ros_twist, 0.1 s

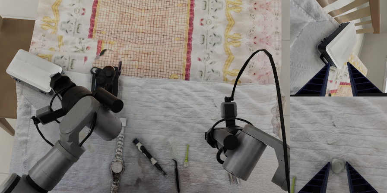R 376 -225 16, 39 5 -92, 13 -99 0, 38. L 469 301 85, 45 65 -61, 49 39 78, 42. Camera 147 -8 1104, 29 3 -96, 10 -100 0

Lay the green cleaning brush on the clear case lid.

right_twist: {linear: {x: -0.014, y: -0.009, z: 0.062}, angular: {x: 0.00, y: 0.00, z: 0.00}}
right_gripper: {position: 0.039}
left_twist: {linear: {x: -0.022, y: -0.025, z: 0.047}, angular: {x: 0.16, y: 0.08, z: -0.35}}
left_gripper: {position: 0.020}
